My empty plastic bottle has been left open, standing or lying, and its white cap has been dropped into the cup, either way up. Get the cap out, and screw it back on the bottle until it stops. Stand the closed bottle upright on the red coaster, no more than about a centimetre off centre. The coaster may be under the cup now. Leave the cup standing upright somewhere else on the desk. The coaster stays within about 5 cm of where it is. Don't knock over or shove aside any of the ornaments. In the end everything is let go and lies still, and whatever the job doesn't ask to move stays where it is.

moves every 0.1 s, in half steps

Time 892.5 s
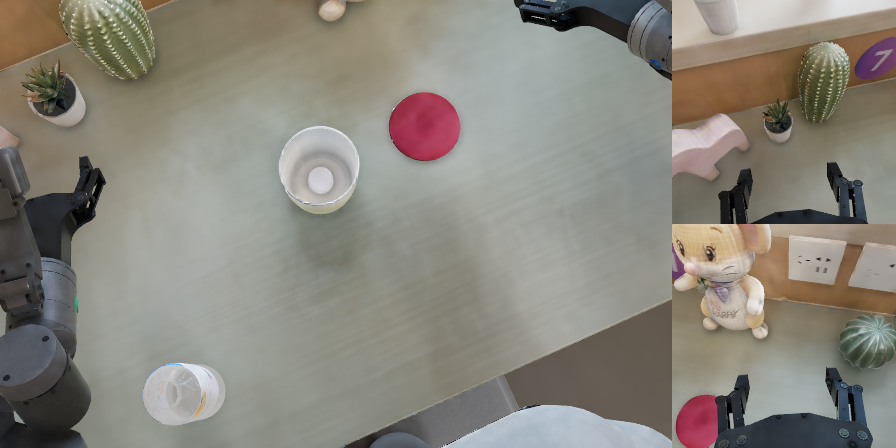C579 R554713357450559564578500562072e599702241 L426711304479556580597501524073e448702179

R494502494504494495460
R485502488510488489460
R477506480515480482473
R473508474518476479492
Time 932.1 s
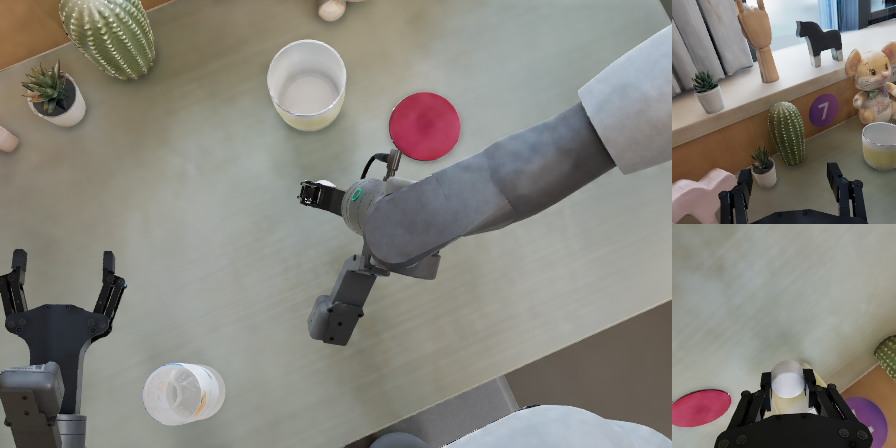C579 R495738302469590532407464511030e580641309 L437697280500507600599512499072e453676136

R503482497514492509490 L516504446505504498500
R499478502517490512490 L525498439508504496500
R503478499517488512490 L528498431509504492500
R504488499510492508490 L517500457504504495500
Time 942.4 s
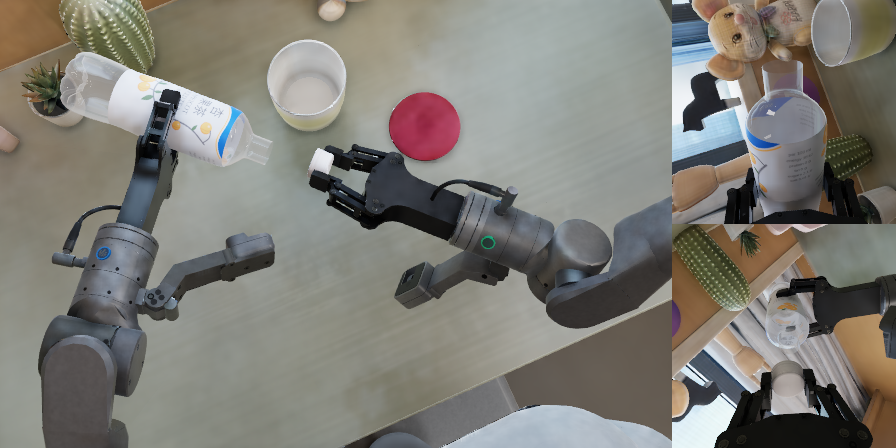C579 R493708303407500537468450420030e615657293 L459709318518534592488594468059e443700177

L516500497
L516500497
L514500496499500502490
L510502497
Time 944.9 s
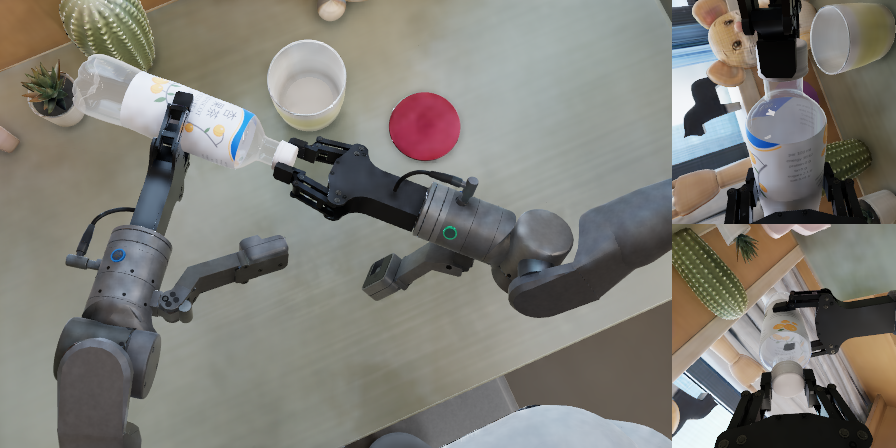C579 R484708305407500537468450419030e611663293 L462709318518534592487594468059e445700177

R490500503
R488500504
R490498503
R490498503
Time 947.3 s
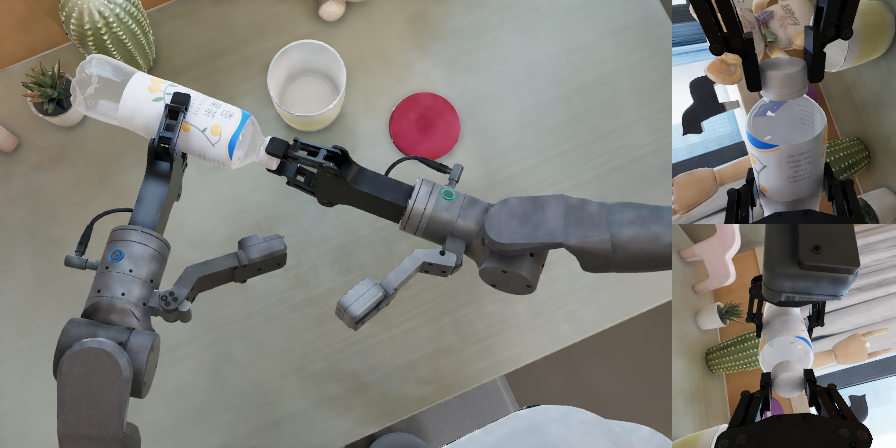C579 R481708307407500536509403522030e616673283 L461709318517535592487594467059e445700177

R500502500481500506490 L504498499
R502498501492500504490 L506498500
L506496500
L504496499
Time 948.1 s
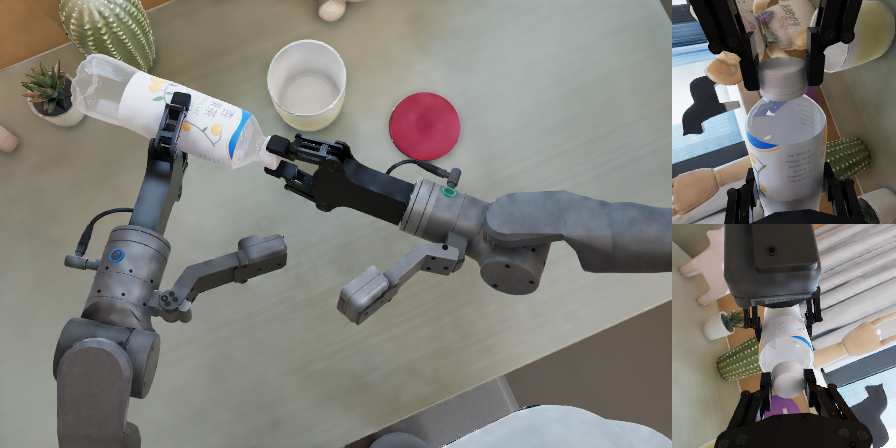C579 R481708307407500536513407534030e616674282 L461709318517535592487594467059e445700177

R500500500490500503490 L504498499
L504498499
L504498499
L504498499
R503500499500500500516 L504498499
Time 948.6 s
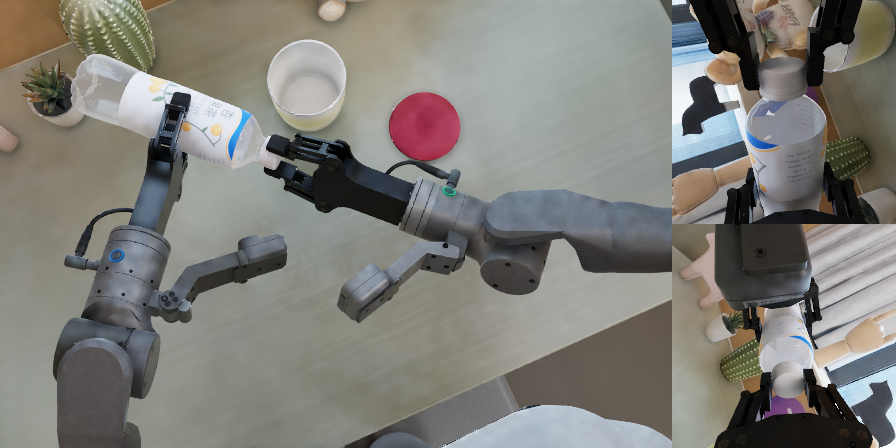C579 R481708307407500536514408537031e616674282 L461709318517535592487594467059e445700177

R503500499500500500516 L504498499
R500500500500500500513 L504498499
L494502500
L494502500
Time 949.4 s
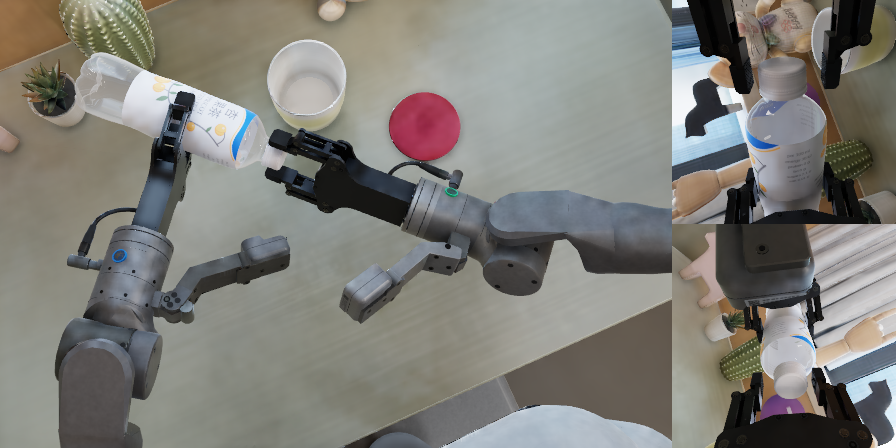C579 R482708306407500536514408537048e617673282 L462709318518534592487594468059e445700177

R534500486
R540502482
R538514462 L508502494499504491490
R535526447 L517504489496508482490
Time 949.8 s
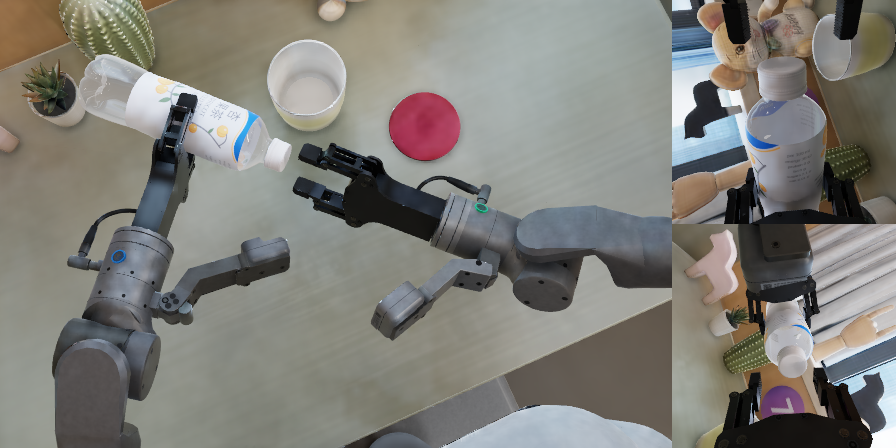C579 R490709301407500536515408537050e622670279 L463709317522534591491594467059e445700176

R534534438 L523508482493512477490
R534534438 L528510480492512474490
R524526455 L518508485494508481490
R524526455 L520508484492510480490
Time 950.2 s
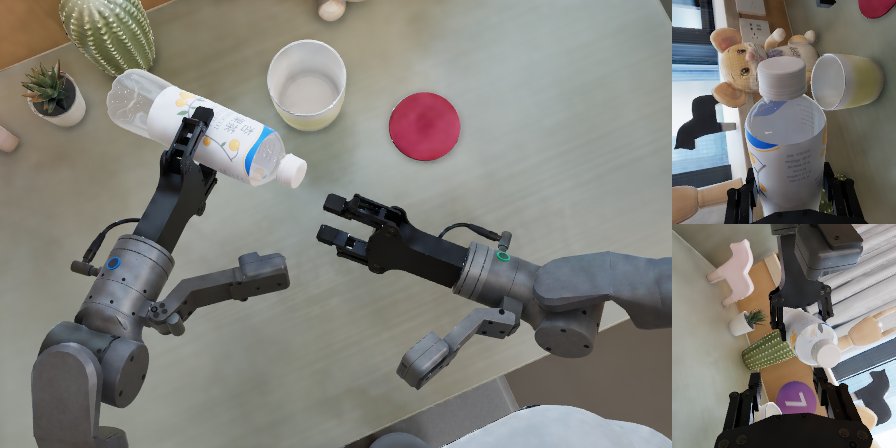C579 R495714291407500536515408537050e625671276 L469710313535534587505593462059e445700175

R528526448 L528508480492512474490
R524526455 L520508486494508481490
R526528456e513508475 L520510484493510478490
R532530450e514510471 L531508479491514471490
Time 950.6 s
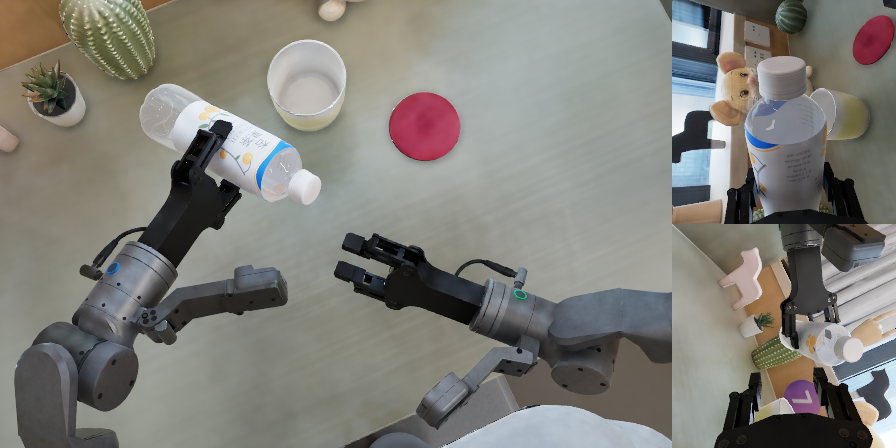C579 R500719281407499536515408537050e626672272 L475711310548531582518588456059e445700174

R526526462 L518508485494508481490
R510512484 L520508484494508479490
R503504499 L531508477491514470490
L533512478490516467490e490498505
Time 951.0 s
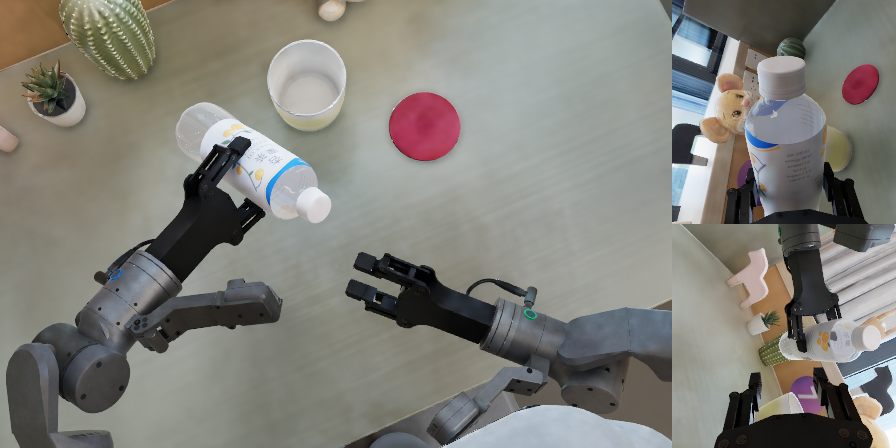C579 R502721278407500536514408538050e627673270 L480713306559526577529582451059e445700174

L534512482490516467490
L535512484488516468490
L536510487488516466490
L537506491490516467490
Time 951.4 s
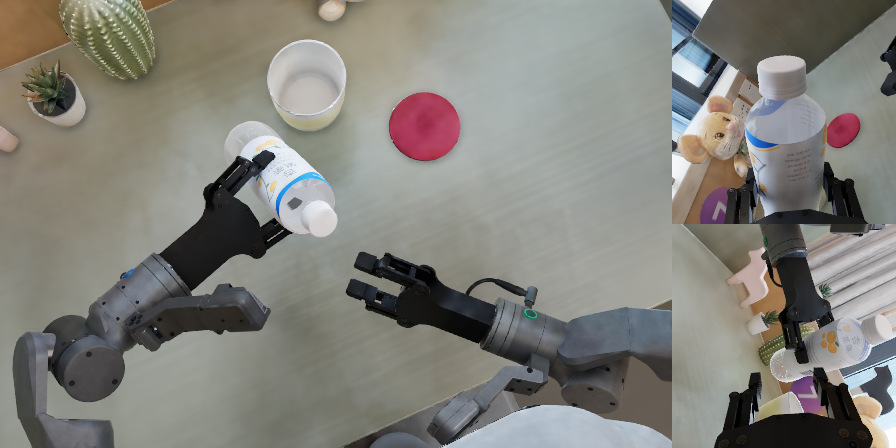C579 R502721278407500536514408537050e627673270 L488715302574513566543566439059e444700177

L535508495490516467490
L536508500490514467490
L539510503488514468490
L552512514481512481490
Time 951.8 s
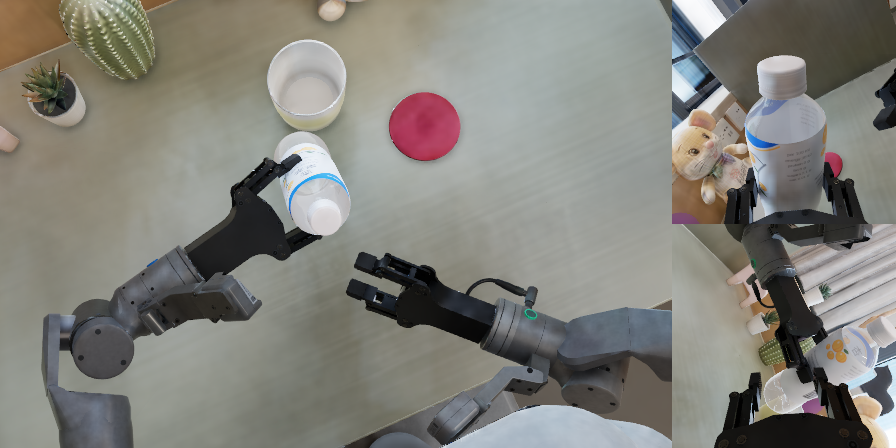C579 R502721278407500536514408537050e627673270 L496717302582501558550549428059e446702184

L564514524475510493490
L558504522479508495490
L553502531480508495490
L553506543479508495490
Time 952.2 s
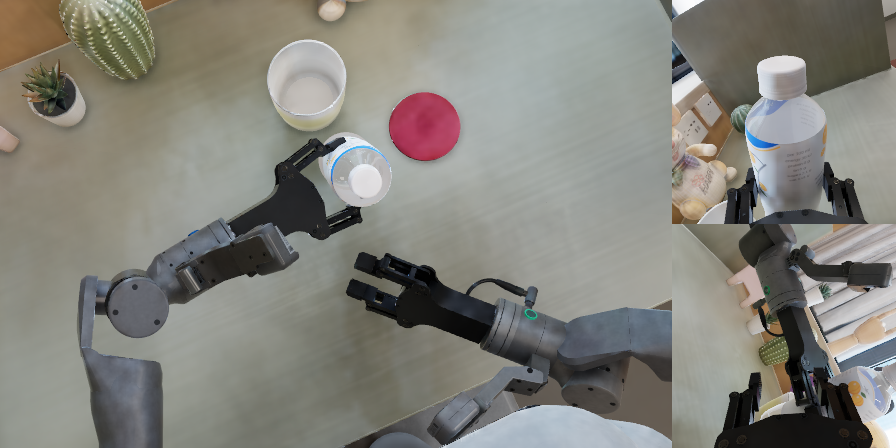C579 R502721278407500536514408537050e627673270 L507720308585508552547533418059e449704192

L557502549479508495490
L536498531488504498490
L534498531488504498490
L543508542480506495490
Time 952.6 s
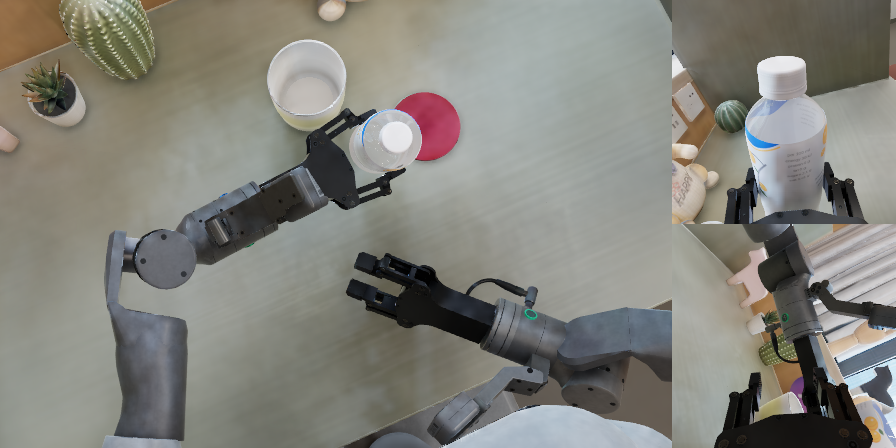C579 R502721278407500536514408537050e627673270 L515721315587513548545521413059e452704202

L555502550479508495490
L536500536486506497490
L531500532489504496490e500486549
L531510532484504497490e500484551
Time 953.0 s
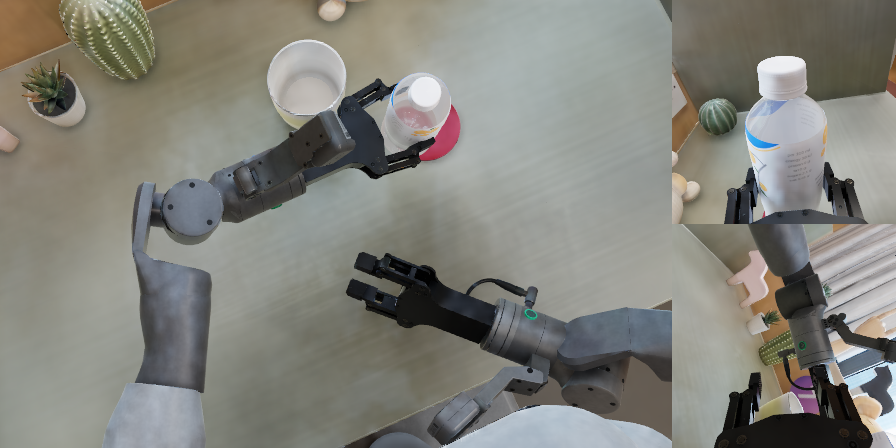C579 R502721278407500536514408537050e627673270 L522722322589515544543510410059e455703213

L532508530487506500490
L528504524490504499490
L521504520492502497490
L514502513494502498490
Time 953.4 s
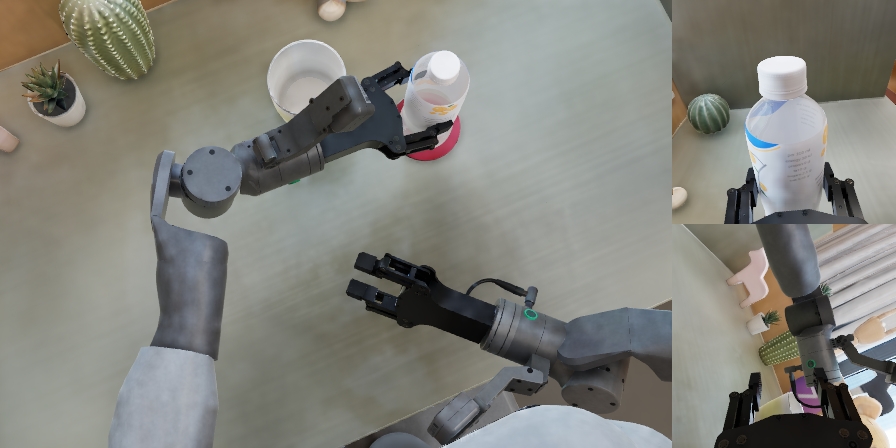C579 R502721278407500536514408537050e627673270 L528724327590518540540501409059e457700221

L508506507e488490517
L503510503e483490511
L500518500
L499514502
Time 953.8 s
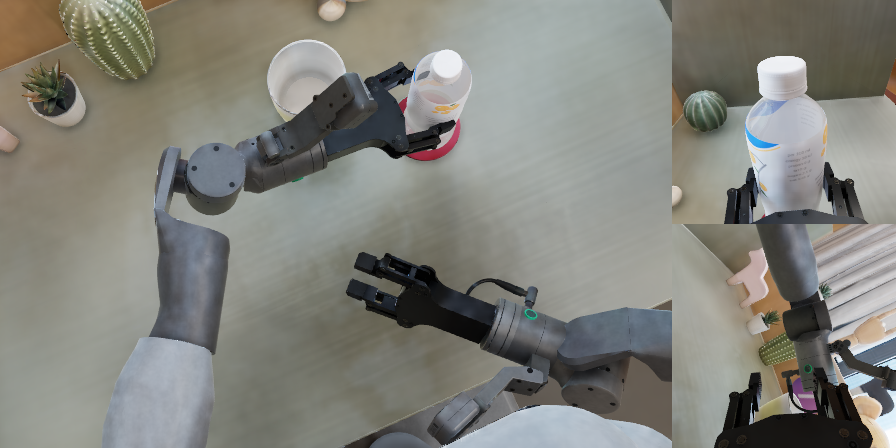C579 R502721278407500536514408537050e627673270 L529726328590518539540500408059e455699223

L501512503
L503510503
L504506501
Le487494506
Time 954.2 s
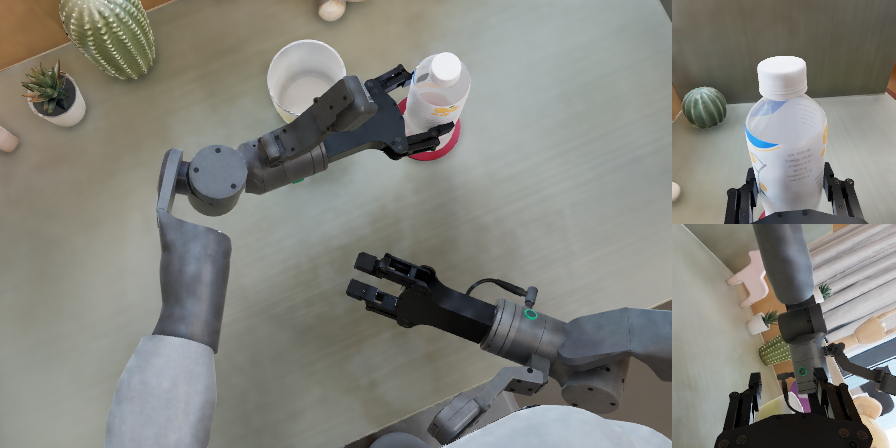C579 R502721278407500536514408537050e627673270 L529728328590517539540500408059e456699224

Le488494504
hold
hold
hold
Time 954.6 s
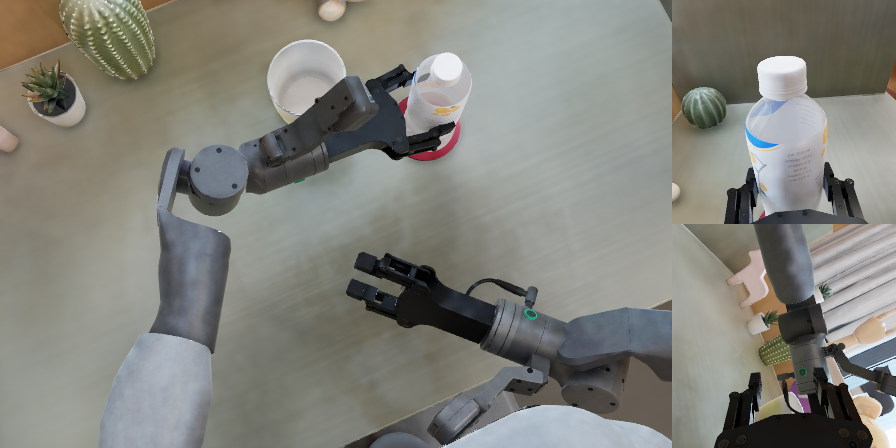C579 R502721278407500536514408537050e627673270 L529729328590518539540500408059e455698224

hold
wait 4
L499504504
L498506506
L500508506
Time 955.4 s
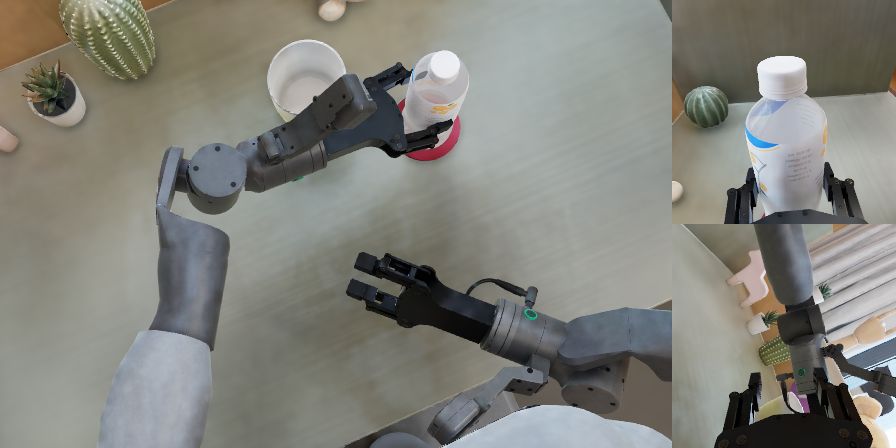C579 R502721278407500536514408537050e627673270 L528729329590518540540501408059e455698225

L502510507
L502510507
L501510503e492490512
L502510501e490492511
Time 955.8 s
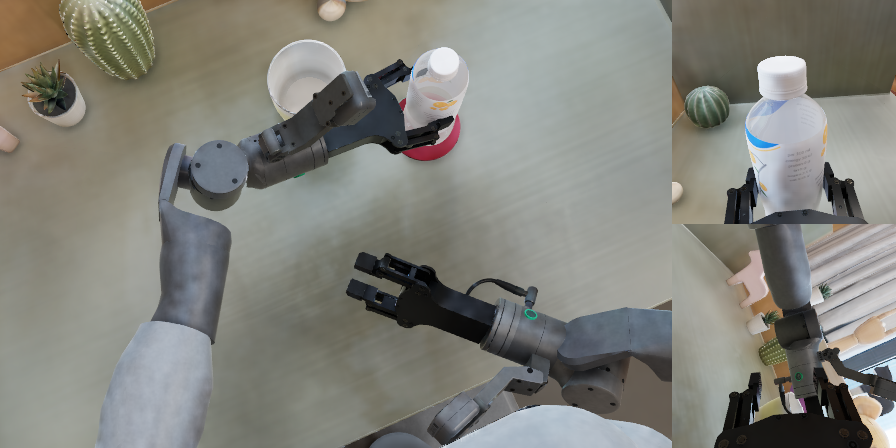C579 R502721278407500536514408537050e627673270 L529730330590517540540500408059e455697227

L498516499
L500514500
L502512501
L500500500
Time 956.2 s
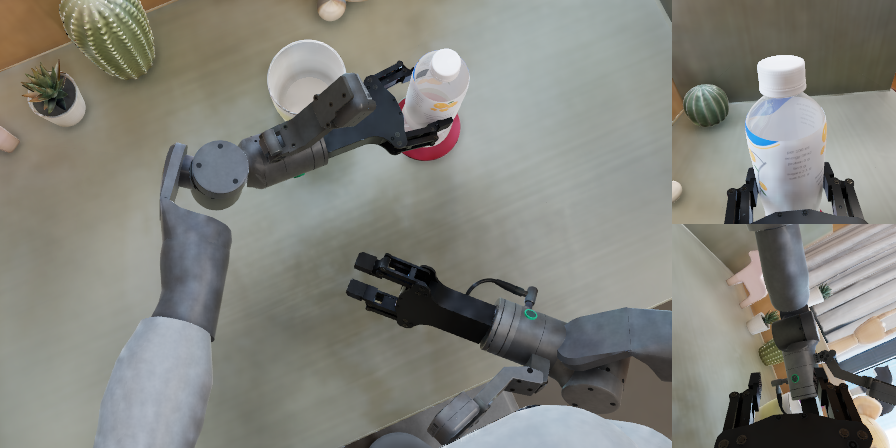C579 R502721278407500536514408537050e627673270 L529732330590517539540501408059e455696228

L500500500500500500490
hold
hold
hold
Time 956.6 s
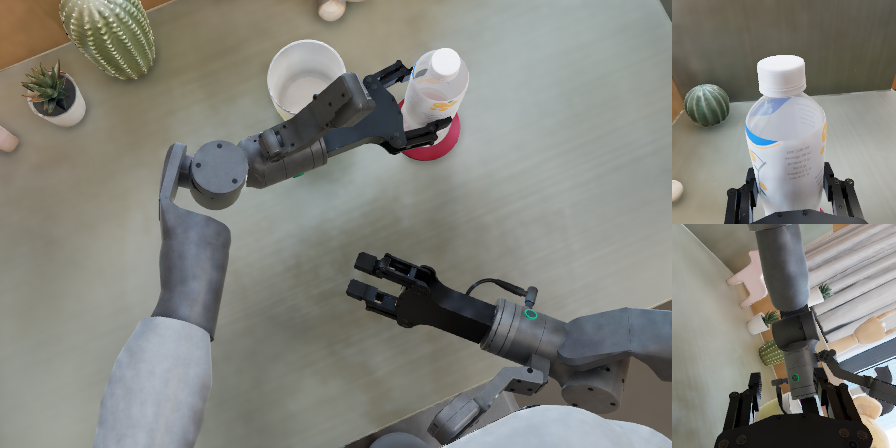C579 R502721278407500536514408537050e627673270 L529732330590517540540501408059e455696228

hold
L501502498500500500514
L501502498500500500514
L501502498500500500512
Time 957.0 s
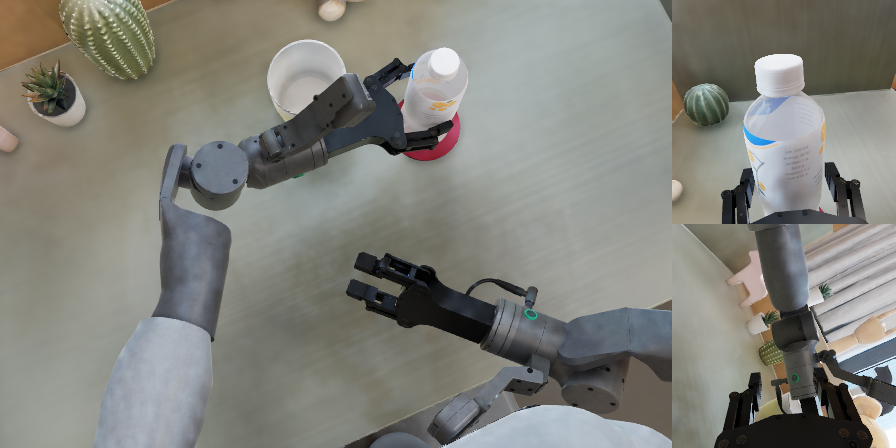C579 R502721278407500536514408537050e627673270 L529732330590517539540501408070e455696228

hold
hold
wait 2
L489498496
L475498492
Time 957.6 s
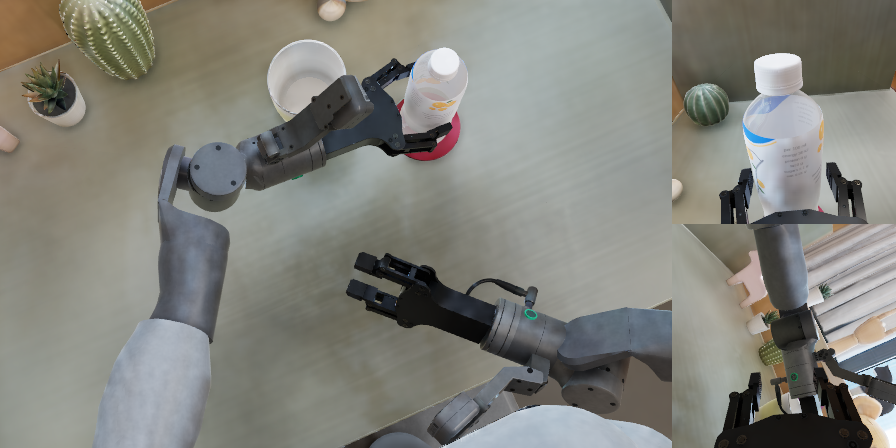C579 R502721278407500536514408537050e627673270 L528732330590517539540501408071e455696228

L461500484
L454500480
L452494473
L457486471
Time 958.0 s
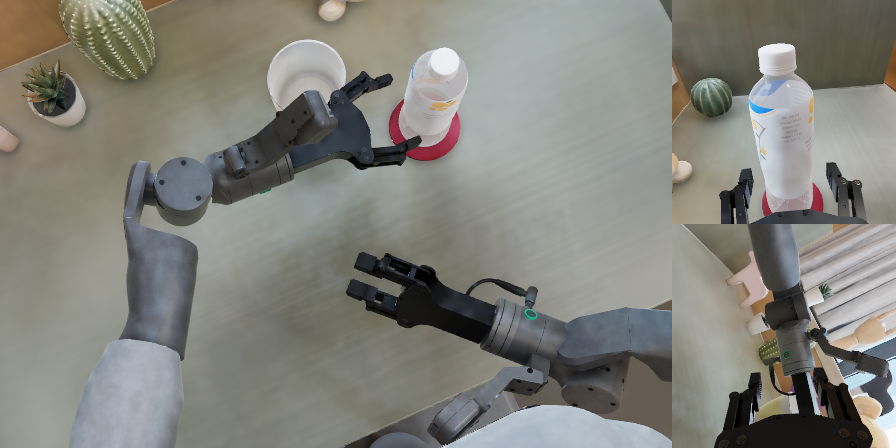C579 R502721278407500536514408537050e627673270 L519731325590517540540501408071e448697222

L467486472
L466476463
L461466453
L475478468
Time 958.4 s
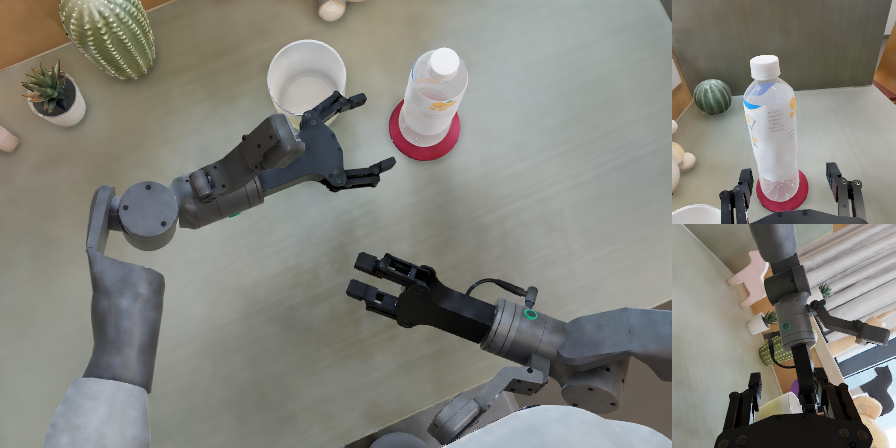C579 R502721278407500536514408537050e627673270 L511726318590517540540501408071e442698214

L495494490
hold
hold
hold
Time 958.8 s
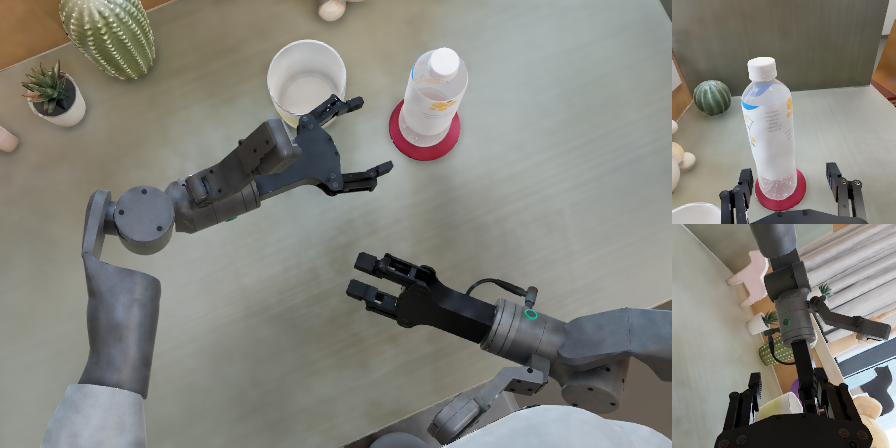C579 R502721278407500536514408537050e627673270 L511726317590517540540501408071e441698213

hold
hold
hold
hold
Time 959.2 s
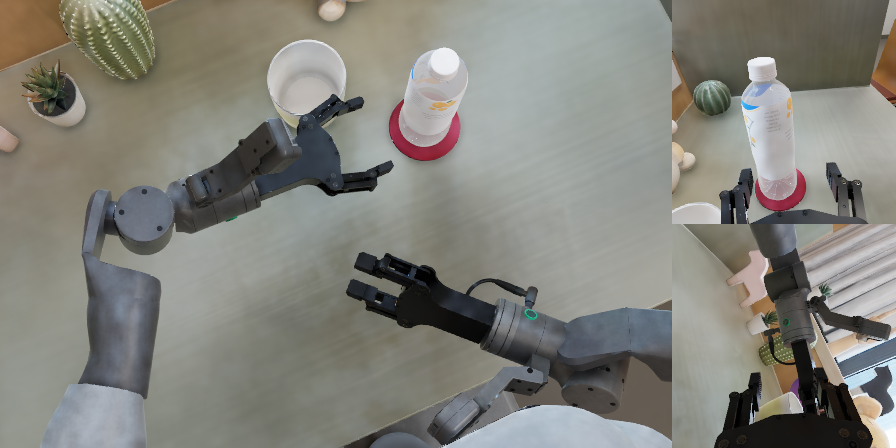C579 R502721278407500536514408537050e627673270 L511726317590517540540501408071e441698213

hold
hold
hold
hold
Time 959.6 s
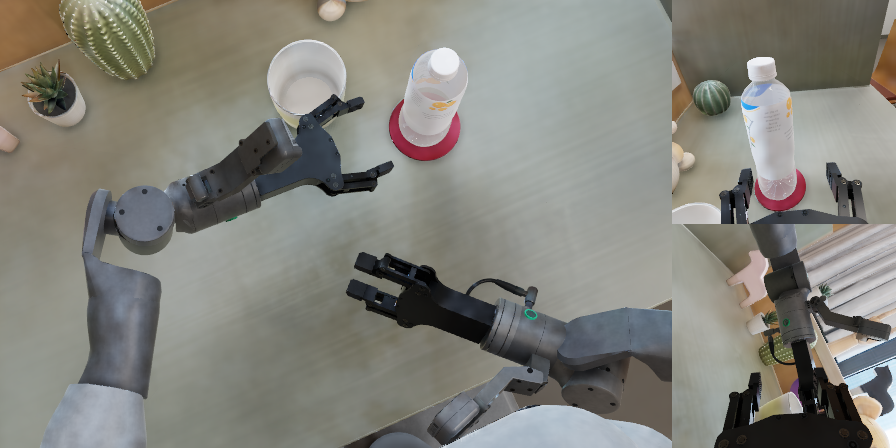C579 R502721278407500536514408537050e627673270 L511726317590517540540501408071e441698213

done
